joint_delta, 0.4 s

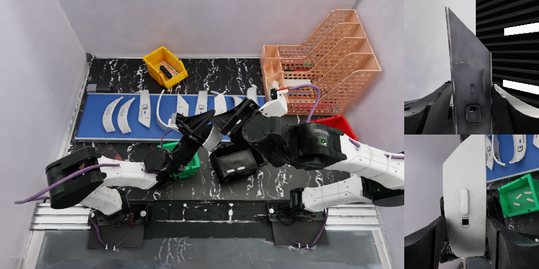R joints 80 65 84 -55 46 87, 142 -26 381, 80 44 -40, -5 -62 -78, 46. L joints -68 79 27 85 -24 -107, 169 -14 369, 67 -55 50, 1 68 73, 47. Camera -203 36 946, 49 -2 -87, -2 -100 1

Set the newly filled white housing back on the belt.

R500500501499499500455 L500500500500500500519
